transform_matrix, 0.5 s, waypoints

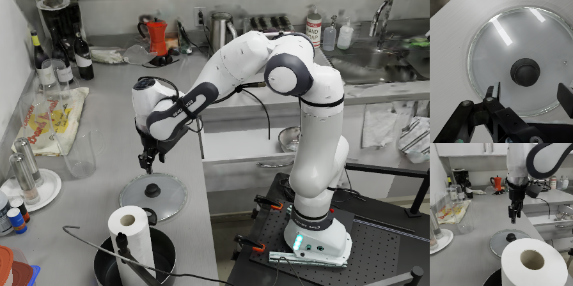R 541 42 158, -2 -1 -100, 11 99 -1, 70. Camera -77 952 1165, 31 -71 -64, -92 -40 0
matrix: -0.994 0.112 -0.016 0.541 0.113 0.994 -0.007 0.042 0.015 -0.009 -1.000 0.158; gripper: 0.070

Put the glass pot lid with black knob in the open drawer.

matrix: -0.996 0.087 0.001 0.559 0.087 0.996 0.004 0.056 -0.001 0.004 -1.000 0.132
